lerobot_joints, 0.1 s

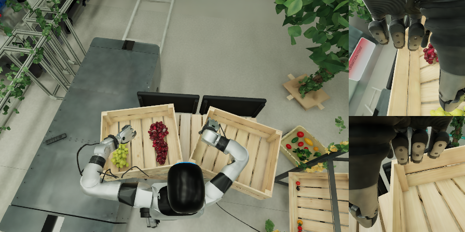R joints -90 -60 79 -11 76 82 -43, 358 -165 466, 25 29 -92, -84 54 -5, 79, tips -2 -47 139, -1 -150 137, 14 -82 88, 27 -83 81, 44 -87 80. L joints -30 90 -43 -1 71 -22 28, 324 262 473, 44 30 -84, 44 -89 -8, 79, tips 0 49 140, -3 150 136, 12 85 87, 24 86 79, 40 92 76. Camera -87 26 1422, 48 -2 -88, -2 -100 1
{"right_j1.pos": -89.5, "right_j2.pos": -60.2, "right_j3.pos": 78.8, "right_j4.pos": -11.2, "right_j5.pos": 76.1, "right_j6.pos": 81.9, "right_j7.pos": -43.4, "right_grip.pos": 96, "right_thumb_x.pos": -2.2, "right_thumb_y.pos": -46.6, "right_thumb_z.pos": 138.7, "right_index_x.pos": -1.3, "right_index_y.pos": -150.4, "right_index_z.pos": 136.7, "right_middle_x.pos": 14.4, "right_middle_y.pos": -82.0, "right_middle_z.pos": 87.6, "right_ring_x.pos": 27.2, "right_ring_y.pos": -83.3, "right_ring_z.pos": 81.5, "right_little_x.pos": 44.3, "right_little_y.pos": -87.5, "right_little_z.pos": 79.6, "left_j1.pos": -30.2, "left_j2.pos": 89.7, "left_j3.pos": -42.7, "left_j4.pos": -0.5, "left_j5.pos": 70.8, "left_j6.pos": -22.1, "left_j7.pos": 27.6, "left_grip.pos": 93, "left_thumb_x.pos": 0.2, "left_thumb_y.pos": 49.3, "left_thumb_z.pos": 139.7, "left_index_x.pos": -2.9, "left_index_y.pos": 149.9, "left_index_z.pos": 136.4, "left_middle_x.pos": 11.9, "left_middle_y.pos": 84.6, "left_middle_z.pos": 86.7, "left_ring_x.pos": 24.4, "left_ring_y.pos": 86.2, "left_ring_z.pos": 79.3, "left_little_x.pos": 40.3, "left_little_y.pos": 91.6, "left_little_z.pos": 76.4}

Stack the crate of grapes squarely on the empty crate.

{"right_j1.pos": -89.0, "right_j2.pos": -56.8, "right_j3.pos": 77.1, "right_j4.pos": -10.1, "right_j5.pos": 79.3, "right_j6.pos": 81.6, "right_j7.pos": -48.7, "right_grip.pos": 100, "right_thumb_x.pos": -2.1, "right_thumb_y.pos": -47.1, "right_thumb_z.pos": 138.8, "right_index_x.pos": -1.1, "right_index_y.pos": -149.9, "right_index_z.pos": 137.0, "right_middle_x.pos": 14.4, "right_middle_y.pos": -82.0, "right_middle_z.pos": 87.6, "right_ring_x.pos": 27.2, "right_ring_y.pos": -83.3, "right_ring_z.pos": 81.5, "right_little_x.pos": 44.3, "right_little_y.pos": -87.5, "right_little_z.pos": 79.6, "left_j1.pos": -28.5, "left_j2.pos": 91.1, "left_j3.pos": -42.9, "left_j4.pos": 1.9, "left_j5.pos": 71.5, "left_j6.pos": -20.8, "left_j7.pos": 30.3, "left_grip.pos": 96, "left_thumb_x.pos": 0.5, "left_thumb_y.pos": 50.0, "left_thumb_z.pos": 139.8, "left_index_x.pos": -2.5, "left_index_y.pos": 149.1, "left_index_z.pos": 136.7, "left_middle_x.pos": 11.9, "left_middle_y.pos": 84.6, "left_middle_z.pos": 86.7, "left_ring_x.pos": 24.4, "left_ring_y.pos": 86.2, "left_ring_z.pos": 79.2, "left_little_x.pos": 40.3, "left_little_y.pos": 91.6, "left_little_z.pos": 76.4}
